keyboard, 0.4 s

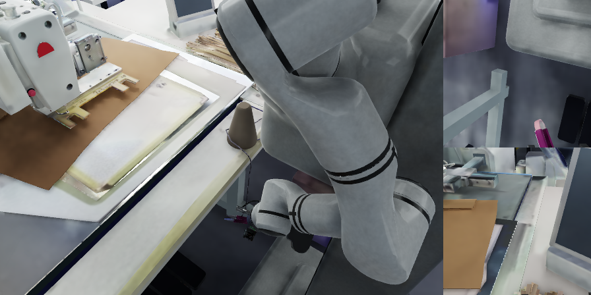R 5 416 963, -77 59 26, 34 3 94, 62. L 78 771 473, -4 88 48, -40 43 -81, 49. Camera 554, 0 72 70, 100 0 0

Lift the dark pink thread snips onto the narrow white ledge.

L> f16 w11 x4
